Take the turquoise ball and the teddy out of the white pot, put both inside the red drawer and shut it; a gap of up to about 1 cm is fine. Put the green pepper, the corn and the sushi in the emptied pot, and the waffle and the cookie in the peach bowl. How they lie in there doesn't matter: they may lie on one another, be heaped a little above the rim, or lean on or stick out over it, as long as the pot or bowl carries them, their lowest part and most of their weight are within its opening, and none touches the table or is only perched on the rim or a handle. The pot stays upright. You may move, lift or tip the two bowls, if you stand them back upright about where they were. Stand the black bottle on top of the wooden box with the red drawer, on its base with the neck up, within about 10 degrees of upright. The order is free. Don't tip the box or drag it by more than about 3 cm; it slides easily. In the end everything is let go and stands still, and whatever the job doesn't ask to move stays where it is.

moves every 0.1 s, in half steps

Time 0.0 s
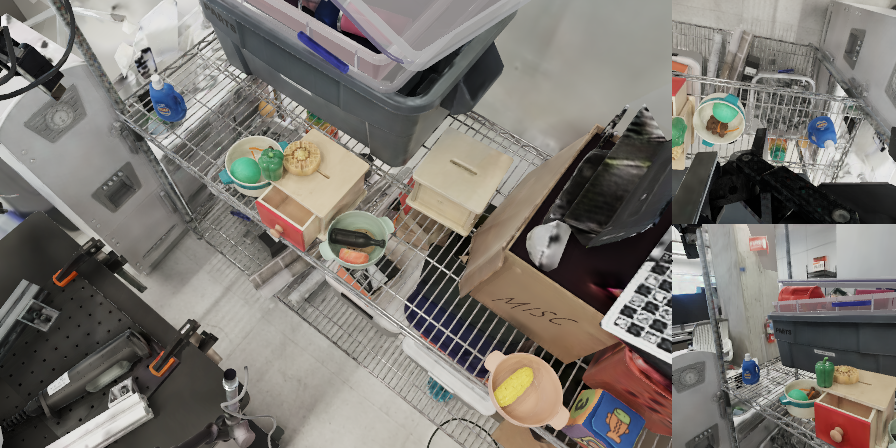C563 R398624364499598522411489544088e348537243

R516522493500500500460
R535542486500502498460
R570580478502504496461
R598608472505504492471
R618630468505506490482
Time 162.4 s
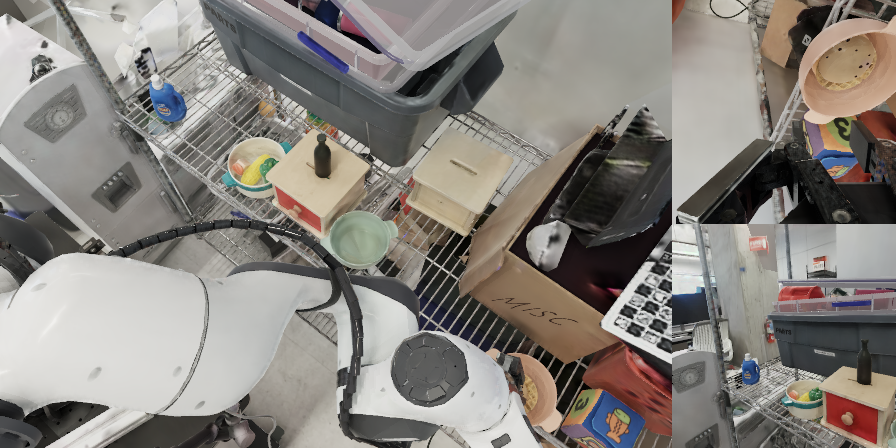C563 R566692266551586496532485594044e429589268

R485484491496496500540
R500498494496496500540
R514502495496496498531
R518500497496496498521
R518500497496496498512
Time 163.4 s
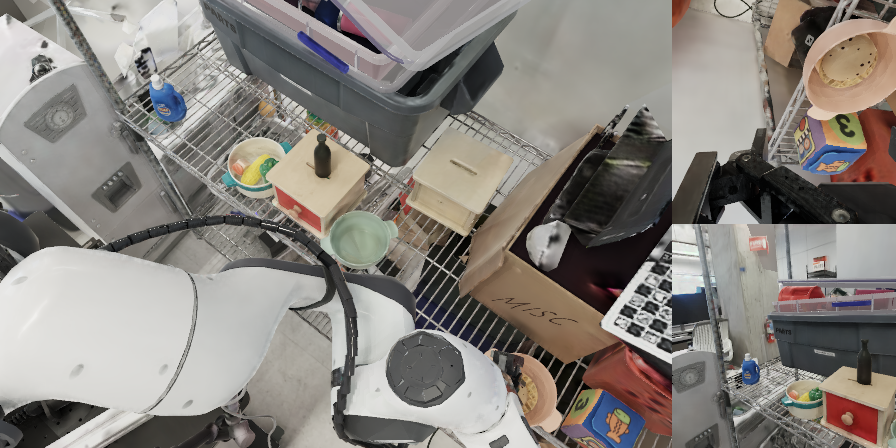C563 R565690265551586495531487594088e428586268

R512504501
R508506501
R504504500
hold
hold
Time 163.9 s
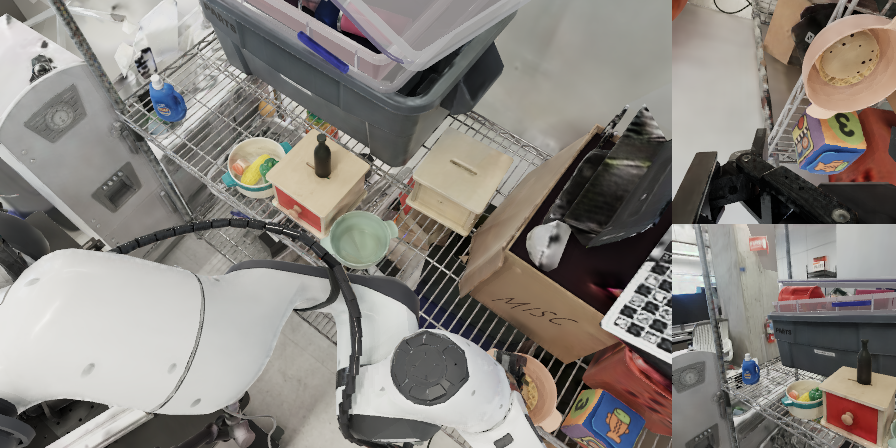C563 R566691265551586495530488595088e429588268

hold
hold
hold
hold
hold
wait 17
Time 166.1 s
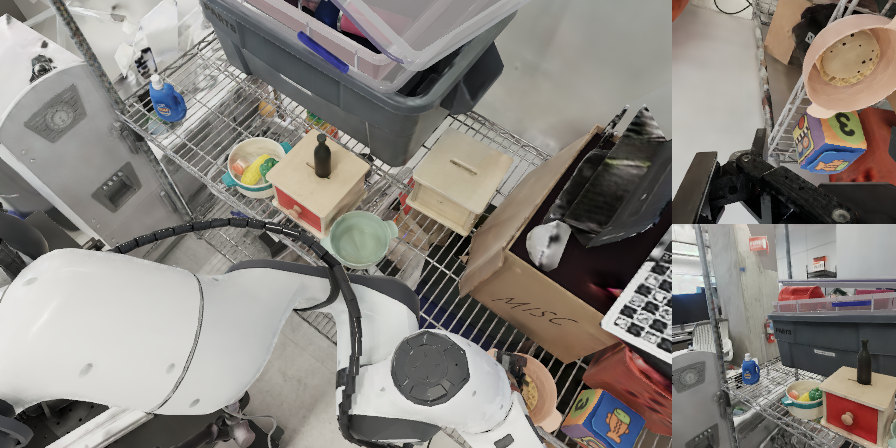C563 R566691265551586495530488595088e429588268

hold
hold
hold
hold
hold
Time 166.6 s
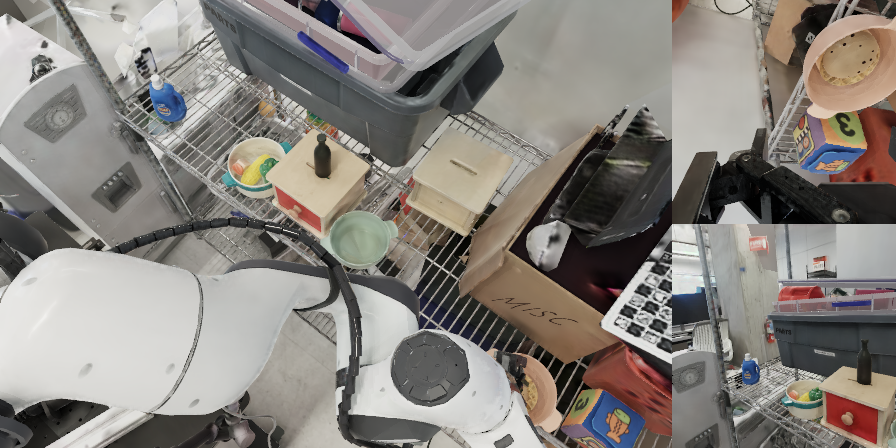C563 R566691265551586495530488595088e429588268

done
